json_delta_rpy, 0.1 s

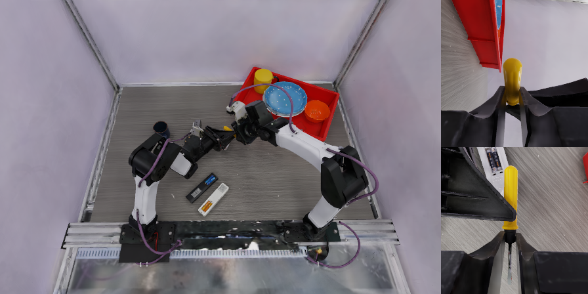R 349 -49 126, 46 52 -72, 74 -67 -1, 13. L 370 -18 116, 69 -72 -2, 6 3 100, 15. Camera -166 16 953, 49 1 -87, -1 -100 -2

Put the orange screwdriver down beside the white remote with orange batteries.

{"right": {"position": {"x": 1.1, "y": -0.3, "z": -0.2}, "rotation": {"roll": -0.1, "pitch": -0.1, "yaw": -0.4}, "grip": 0.00}, "left": {"position": {"x": 0.0, "y": 0.3, "z": 0.1}, "rotation": {"roll": -0.2, "pitch": -0.1, "yaw": 0.0}, "grip": 0.00}}
